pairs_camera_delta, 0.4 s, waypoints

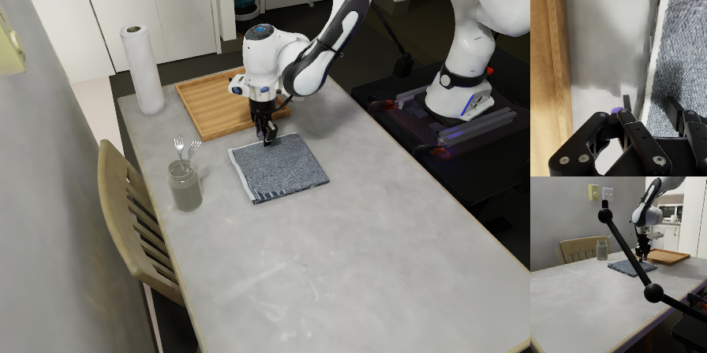R -4 -118 1128, 2 65 76, 45 67 -59, 44. Camera 803, 0 -66 -75

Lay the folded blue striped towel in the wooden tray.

position x=-12 y=+1 z=-7 rotation rx=-1.0 ry=-1.4 rz=+0.6
